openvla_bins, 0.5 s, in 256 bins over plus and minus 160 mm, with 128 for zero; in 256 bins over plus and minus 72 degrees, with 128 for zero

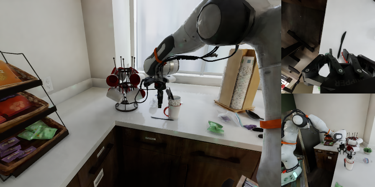R 123 75 881, 1 93 36, 10 -36 93, 40. Camera 520, 0 -93 -36

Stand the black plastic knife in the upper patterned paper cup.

128 128 128 128 128 128 116
